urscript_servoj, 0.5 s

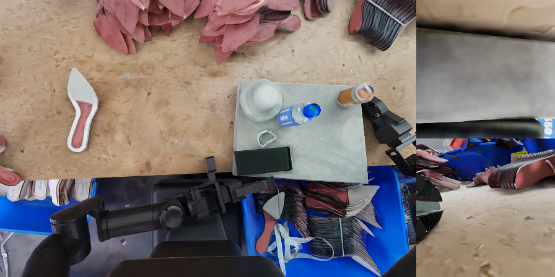R joints 119 -119 -43 -27 -173 54 67, 432 -560 26, 85 44 -29, -31 -4 -95, 11. L joints -16 24 -88 -101 105 -10 -7, 184 -235 25, 27 -96 -7, 2 -6 100, 64. Camera 300 -7 767, 2 -5 -100, -1 -100 5
servoj([2.0765, -2.0730, -0.7488, -0.4734, -3.0217, 0.9447, 1.1743]) # right
rq_move(224) # right
servoj([-0.2851, 0.4235, -1.5281, -1.7691, 1.8321, -0.1750, -0.1288]) # left
rq_move(83) # left

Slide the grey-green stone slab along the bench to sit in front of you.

servoj([2.0775, -1.9741, -0.9493, -0.6444, -2.9032, 0.8724, 1.0899]) # right
servoj([-0.3116, 0.3463, -1.5274, -1.6956, 1.8474, -0.1523, -0.1229]) # left
rq_move(85) # left
